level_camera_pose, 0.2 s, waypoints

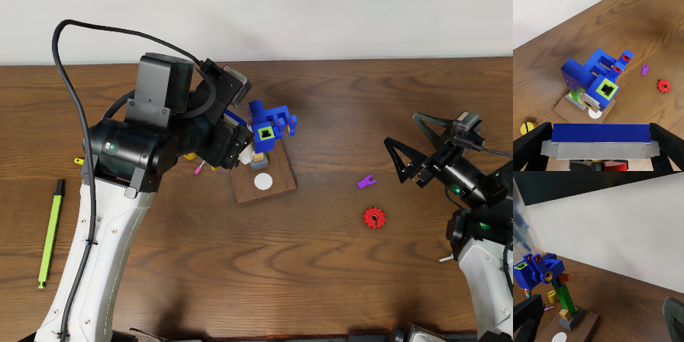R 268 623 330, -67 1 74, 72 20 66, 88. L -37 565 307, 49 72 49, 76 -9 -64, 68. Camera 932, 0 93 38, 100 0 0
R567656333433501574572520566088 L491641327549572549576491436068

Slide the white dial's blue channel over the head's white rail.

R567655333432501574572519566090 L491646331561573531546498411028
